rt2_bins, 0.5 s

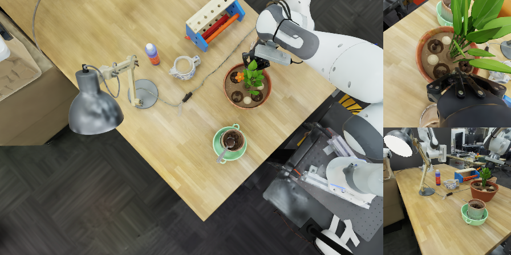R 600 -76 112, -7 55 -83, 88 43 21, 0. Camera 578 331 1051, 6 -7 -100, -77 -64 0

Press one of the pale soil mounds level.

0 128 128 128 128 128 128 255
